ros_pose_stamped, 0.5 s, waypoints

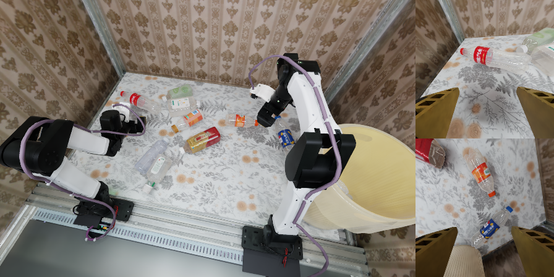R 417 -242 192, 24 8 -97, 89 -43 18, 89. L 377 348 73, 88 19 -43, 17 -98 -10, 94. Camera -92 -100 751, 53 10 -84, 19 -98 0
right_pose: {position: {x: 0.4174, y: -0.2417, z: 0.1919}, orientation: {x: 0.836, y: 0.535, z: 0.121, w: 0.032}}
right_gripper: {position: 0.0885}
left_pose: {position: {x: 0.3767, y: 0.3476, z: 0.0732}, orientation: {x: -0.843, y: -0.044, z: -0.529, w: 0.087}}
left_gripper: {position: 0.0940}

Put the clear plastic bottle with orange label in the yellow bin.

right_pose: {position: {x: 0.4625, y: -0.1910, z: 0.1267}, orientation: {x: 0.729, y: 0.677, z: 0.099, w: 0.015}}
right_gripper: {position: 0.0889}
